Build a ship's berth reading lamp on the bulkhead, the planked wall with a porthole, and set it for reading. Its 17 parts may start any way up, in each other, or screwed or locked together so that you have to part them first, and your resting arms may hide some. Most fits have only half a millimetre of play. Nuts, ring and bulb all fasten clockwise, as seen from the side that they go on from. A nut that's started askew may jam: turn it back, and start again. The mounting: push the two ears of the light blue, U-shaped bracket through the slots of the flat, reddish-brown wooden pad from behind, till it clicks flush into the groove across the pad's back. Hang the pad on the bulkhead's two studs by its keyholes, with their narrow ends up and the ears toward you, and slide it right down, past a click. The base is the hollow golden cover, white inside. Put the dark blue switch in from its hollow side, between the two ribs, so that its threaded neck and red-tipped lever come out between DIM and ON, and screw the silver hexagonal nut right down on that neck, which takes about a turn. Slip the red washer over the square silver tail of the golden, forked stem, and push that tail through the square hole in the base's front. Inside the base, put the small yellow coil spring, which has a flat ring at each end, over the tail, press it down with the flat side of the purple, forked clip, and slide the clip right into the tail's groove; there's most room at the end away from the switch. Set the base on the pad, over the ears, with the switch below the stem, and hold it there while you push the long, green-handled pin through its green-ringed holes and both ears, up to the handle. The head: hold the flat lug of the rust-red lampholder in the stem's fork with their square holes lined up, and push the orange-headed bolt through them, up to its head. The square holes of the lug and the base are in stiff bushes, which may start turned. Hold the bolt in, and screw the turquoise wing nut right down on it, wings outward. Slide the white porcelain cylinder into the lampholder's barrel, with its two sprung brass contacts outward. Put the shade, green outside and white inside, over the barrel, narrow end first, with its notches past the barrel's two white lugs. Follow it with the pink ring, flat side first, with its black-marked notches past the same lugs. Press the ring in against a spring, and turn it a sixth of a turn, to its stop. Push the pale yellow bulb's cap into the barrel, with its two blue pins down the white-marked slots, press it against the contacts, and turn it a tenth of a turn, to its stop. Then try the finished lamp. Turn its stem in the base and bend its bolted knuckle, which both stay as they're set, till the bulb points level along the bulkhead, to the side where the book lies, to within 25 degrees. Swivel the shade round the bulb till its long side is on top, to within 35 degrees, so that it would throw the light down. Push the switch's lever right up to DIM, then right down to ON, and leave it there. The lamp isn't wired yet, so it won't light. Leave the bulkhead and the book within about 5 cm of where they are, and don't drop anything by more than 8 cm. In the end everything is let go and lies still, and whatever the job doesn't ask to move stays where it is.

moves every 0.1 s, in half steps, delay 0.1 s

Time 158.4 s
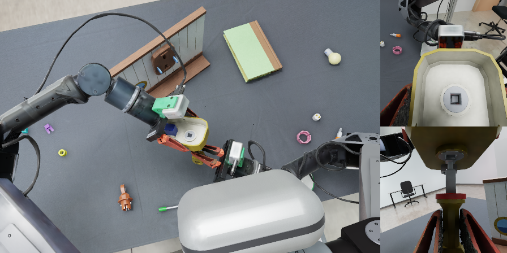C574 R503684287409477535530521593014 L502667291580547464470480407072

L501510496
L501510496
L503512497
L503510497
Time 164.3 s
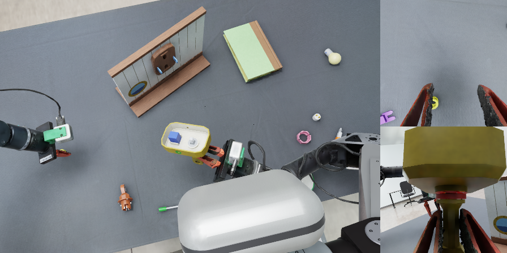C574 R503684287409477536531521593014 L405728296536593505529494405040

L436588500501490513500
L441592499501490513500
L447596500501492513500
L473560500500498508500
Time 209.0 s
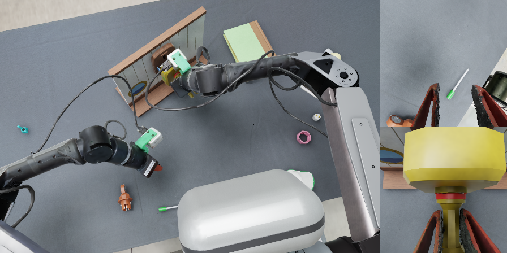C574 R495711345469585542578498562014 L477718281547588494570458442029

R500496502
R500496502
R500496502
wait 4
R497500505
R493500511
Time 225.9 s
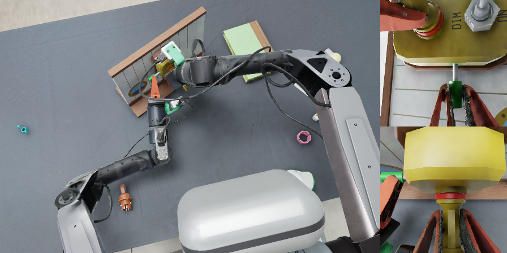C574 R491711350469585542578498562014 L471715351490482598486598517011

L525502506
L525502506
L527502506
L500500500500500500490
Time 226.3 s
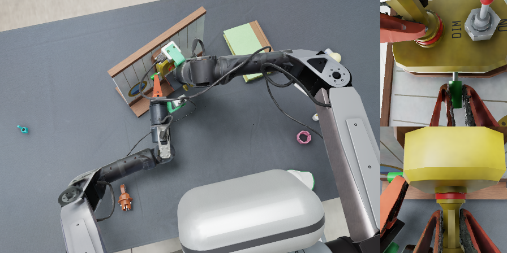C574 R491711350469585542578498562014 L473715352490481598486598517011

L500500500
hold
hold
hold
L504500501
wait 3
L512500509
L514500511
L515500507
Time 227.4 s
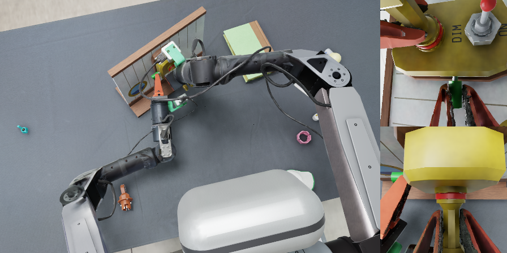C574 R491711350469585542578498562014 L474715353490481598486597517011

L510500502
L510500500
L510500500500502498490
L512500501
L512500501500504498490
L512500501
L512502501
L514502501
L515502499
L500500500500500500490
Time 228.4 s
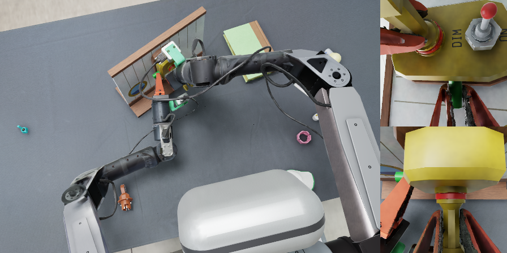C574 R491711351469585542578498562014 L474715353490481598486597517011

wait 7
L502500500500500500516
L502500500500500500516
L500500500500500500512
L490500498
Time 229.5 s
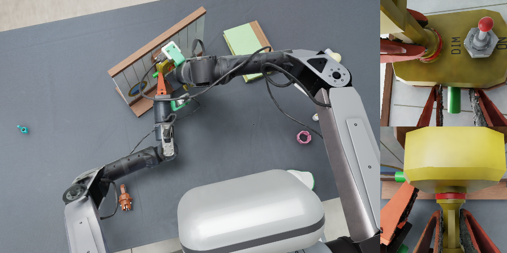C574 R491711350469585542578498562014 L476716353491482598486598517025

L490500498
L490500500
L492500500
L496500499
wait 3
R500502500490500510490
R502502500481502522490
R502502502477502530490
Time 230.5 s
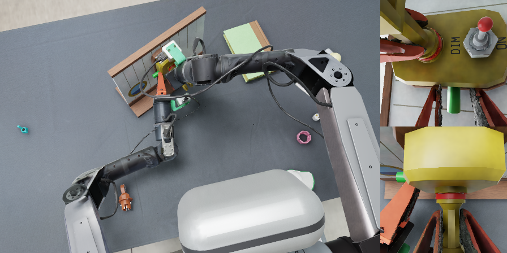C574 R491711350463585537578507562014 L476716353491482598486598517025

R502504502477498528490
R503504503477500528490
R503504503477502528490
R503504503477502528490
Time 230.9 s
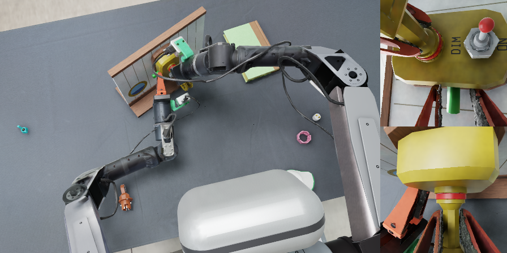C574 R491710350447581524574531559014 L475716353490482598486598517025

R503504505477502530490
R503504503486502517490
R503504503495502505490
R503504503
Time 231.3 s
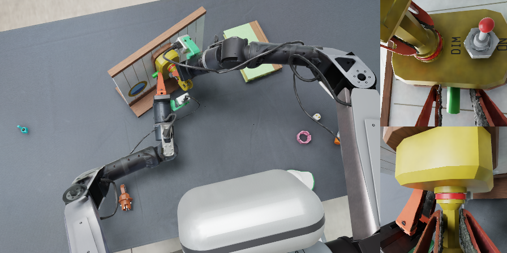C574 R491710350437576516570545555013 L475716353490482598486598517025

R503504503
R502504502
R503504503
R503504503
R503504503
R503504503500502502518
R503504503500502502518
R504506501498500500513
R508510494495500497500
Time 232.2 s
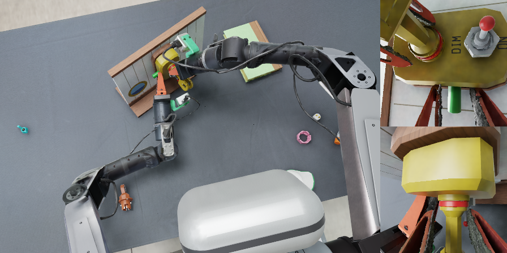C574 R490710352436575518569545557029 L475716353491482598486598517025

R505508495
R503504495
R501504496
hold
hold
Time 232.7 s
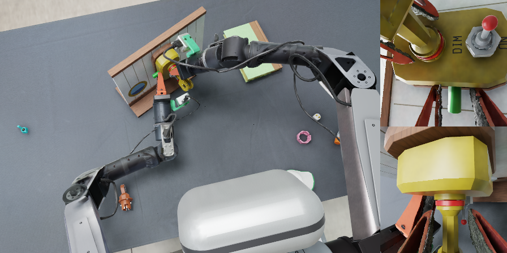C574 R490710351436575517569546556029 L475716353491482598486598517025

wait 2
R529468490 L500508455
R555436482500502498500 L502516410500496502500
R586434485499510496507 L507522387
R604448493500518492507 L517520387
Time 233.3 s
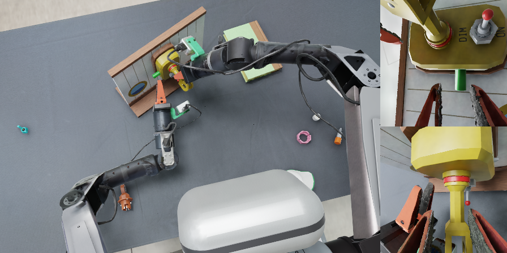C574 R498703346438577516571546554032 L476716341489480597484597518025

R612476486496522489500 L494522408493508494521
R611490480496522489500 L467532429486514491521
R612496478496522489500 L422540445479514491511
R612500478494522488500 L400542453474516490500
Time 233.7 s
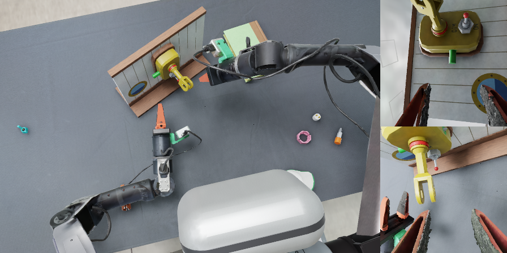C574 R518702340448583520582542540036 L473720326497488599492599512046

R612506478494522490500 L391538448470514489500
R610512476494524490500 L390532442471512485500
R610516476494524488500 L398524434469510483500
R609518473492522488500 L402522426467508482500
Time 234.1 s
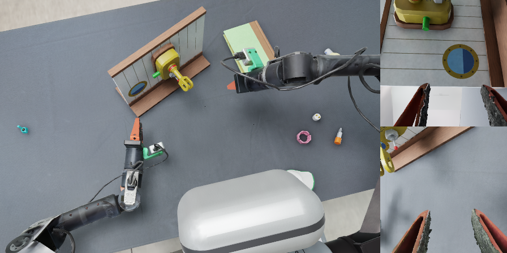C574 R536704335457587522589537527036 L457727317507507599503600493046

R609522473492522488500 L408514418468504478500
R607526473492522490500 L411512412468500478500
R607530471492522490500 L423506407463498473500
R608532469492524488500 L431506398456496467500
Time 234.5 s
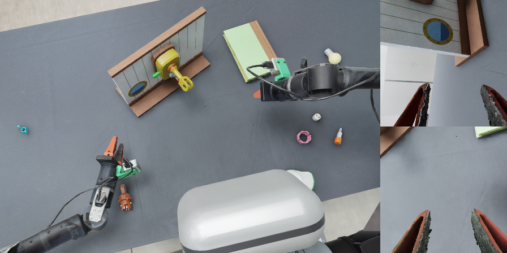C574 R556708329467592523594531512036 L442731301515528595520593469046

R607536471492524488500 L437494398459490464500
R603538470492522490500 L441486398460486466500
R605540471492524490500 L455482402463484465500
R606542469492524488500 L462478407465480465500
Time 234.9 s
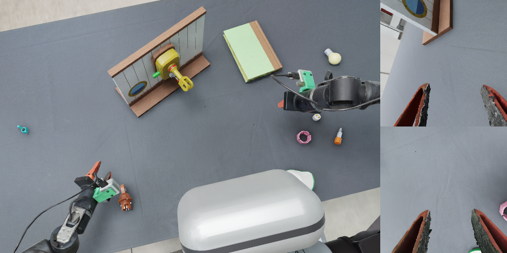C574 R575715323477595521597524496036 L433732281521551584547570446046

R604546468492522488500 L471476413467478466500
R602548466491522488500 L477472419469476464500
R602550468490522490500 L484470425471474465500
R601552470492522490500 L487470429471472465500
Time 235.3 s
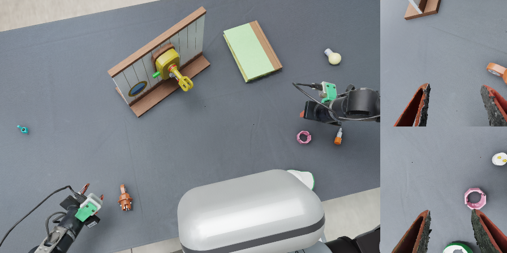C574 R595724316488598518597515480036 L429727262526564572574535442046

R601556470492522488500 L494468435473472465500
R600556467492522488500 L497468442473470465500
R596560466492520490500 L500468447475468466500
R598562467490522490500 L500468453477466466500
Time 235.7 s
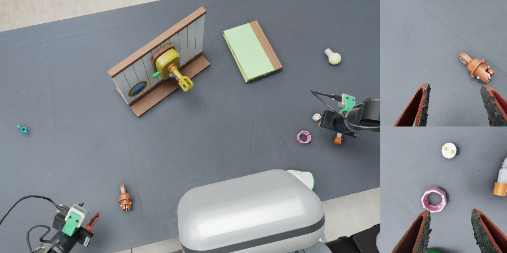C574 R611734312496599515594509468036 L429722251529570565588506454046

R595566468491520488500 L502472457477464466500
R589570469492518488500 L499474461477462466500
R552546477494510492500 L491480465476460470500
R524520485497504497500 L485486468475458474500
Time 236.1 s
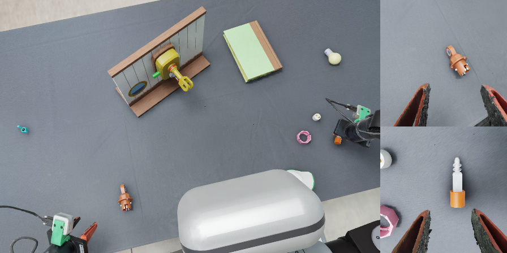C574 R627746307504599510590501457036 L430717243531573561595476480046

R505504497 L484488470477458476500
L484490472479456477500
L485492474479456475500
L487494475479458475500
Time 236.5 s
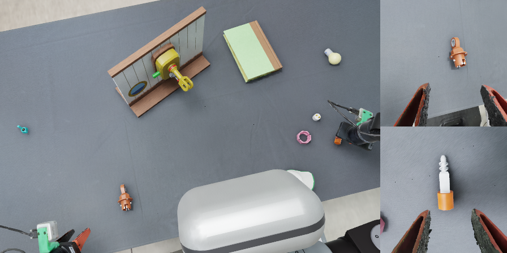C574 R629747306505599509590500456036 L427715237527577558589458515046

L493496484487474487500
L495500493497492497500
hold
hold
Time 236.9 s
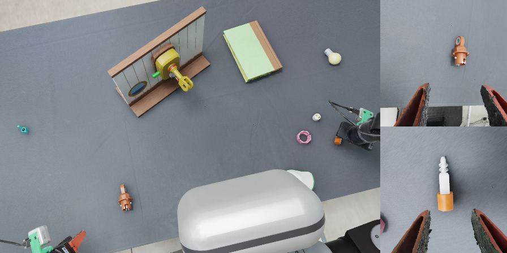C574 R629747306505599509590500456036 L425715235525579556582452531046

L496500491490482490500
L490500481483462478500
L484502480479456475500
L486504480479456475500
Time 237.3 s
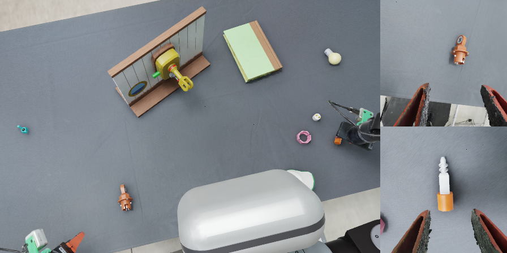C574 R629747306505599509590500456036 L425715233525580554569446548046

L488504483481456473500
L486506482481456475500
L489508485481456473500
L492510490481458473500
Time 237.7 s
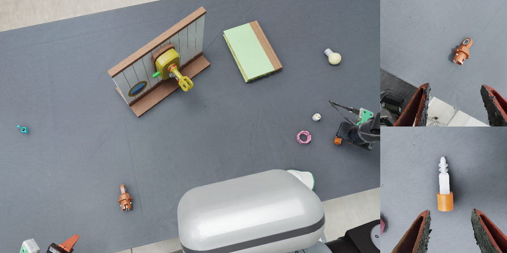C574 R629747306505599509590500456036 L424715230525582551538443573046

L492512490481458473500
L492512492482456471500
L491516494482456471500
L493518496482458471500
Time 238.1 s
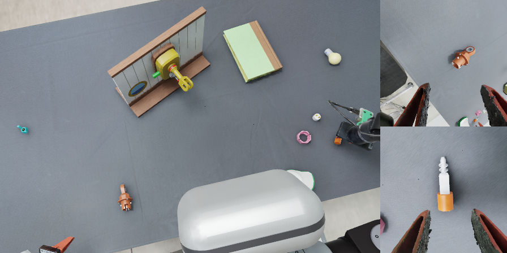C574 R629747306505599509590500456036 L422717227526584547496452588046

L496518499482460469500
L496520501482458469500
L497522505482458469500
L498524508480458469500
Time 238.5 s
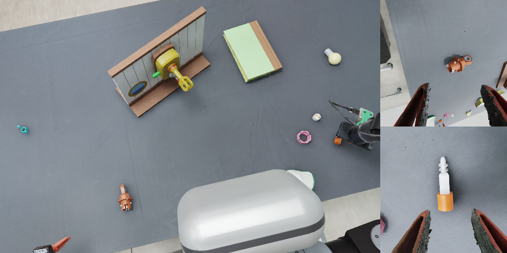C574 R629747306505599509590500456036 L421720228531584546460468586046

L498524510480458469500
L499526512482460469500
L500528516482460469500
L500530516481460467500
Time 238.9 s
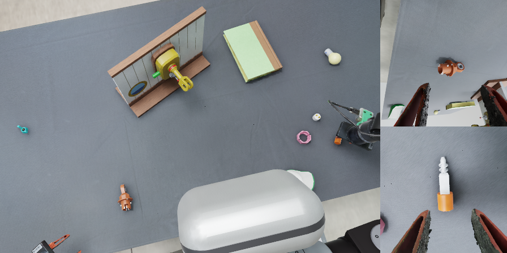C574 R629747306505599509590500456036 L420725230535582545430491571046

L501532521481462467500
L503534521481462467500
L508536527481462467500
L508538527479462466500
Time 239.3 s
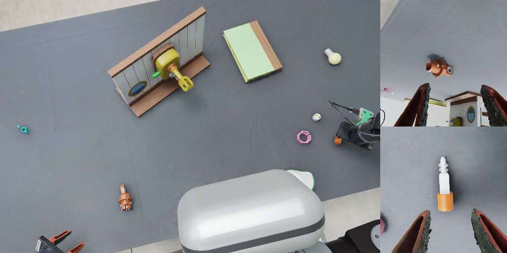C574 R629747306505599509590500456036 L420730234541579545413519546046

L517540522477466464500
L525542518474470461500
L533542516472474461500
L537540519472474461500
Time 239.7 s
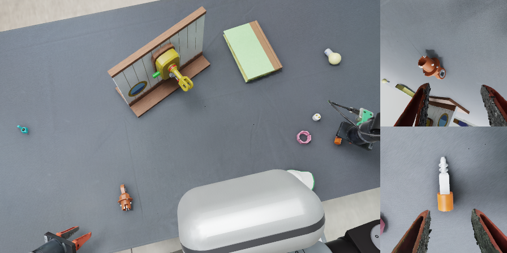C574 R629747306505599509590500456036 L423736237550575543413545522046

L542536522472476459500
L546534525472478459500
L551532530472478459500
L554528533473480457500
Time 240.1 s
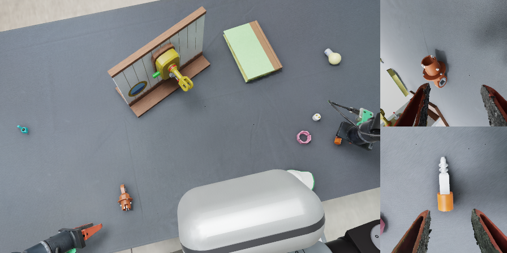C574 R629747306505599509590500456036 L431743243564566539431572492046

L559524538471482455500
L561522540471482455500
L541514528485490474500
L518510510496498491500
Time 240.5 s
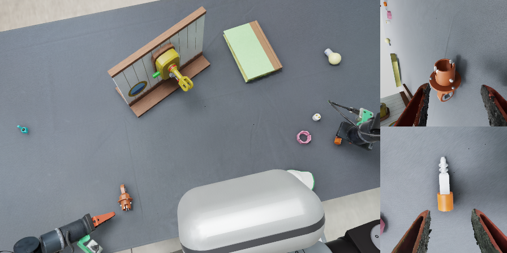C574 R629747306505599509590500456036 L440746248576554537454584472046

L502504500
L497504497
L498504498
L498504498
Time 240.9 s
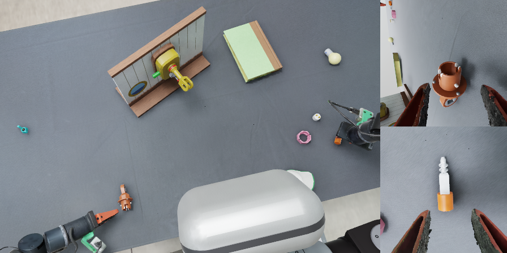C574 R629747306505599509590500456036 L442746249577552537456585471046

hold
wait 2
R494510501502494498500
R487520501505490497500
R482522498504490499500
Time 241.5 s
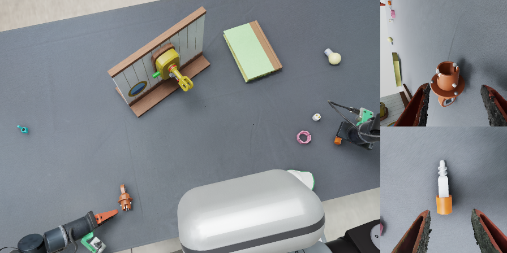C574 R630748307507599512590499457036 L441747249577552537456585471046

R482516496502492502500
R490514498
R498516502
R498518502
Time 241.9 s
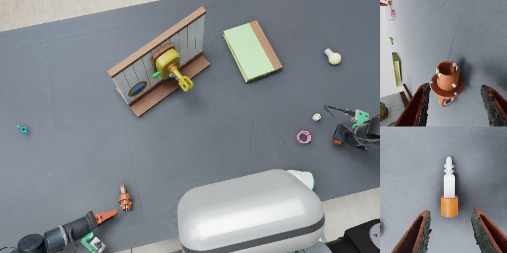C574 R628751306505599513592500460036 L441747249577552537456585471046

R498518502
R498518502
R498512502
R498506502
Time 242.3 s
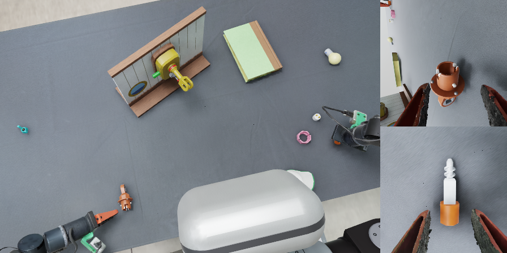C574 R628754306505599513592500461036 L441747249577552537456585471046

hold
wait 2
R496502501
hold
hold
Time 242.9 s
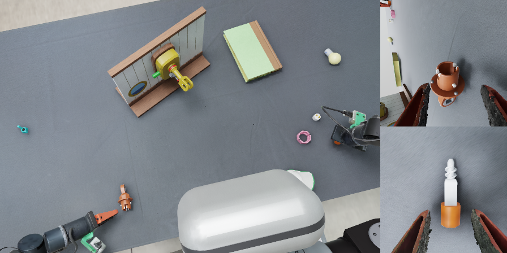C574 R628754307505599513592500461036 L441747249577552537456585471046

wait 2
R500502500
R500506500
R500508502
R500508502
R500508500
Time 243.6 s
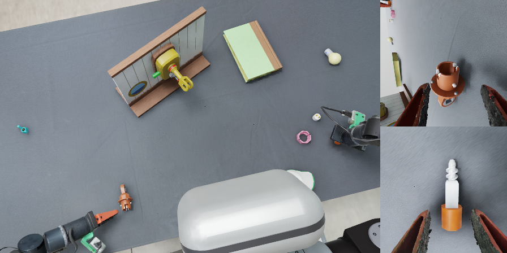C574 R628755307505599513592500461036 L441747249577552537456585471046

R500508500500500498500
R502508500
R500508500
R502504500
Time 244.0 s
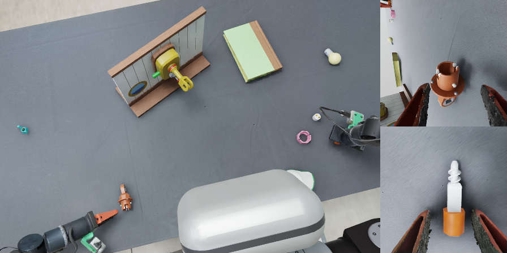C574 R628756307506599513592500461036 L441747249577552537456585471046

hold
R500500500
hold
R500498500
R500496500
hold
R500498500500500500464
R500498500500500500464
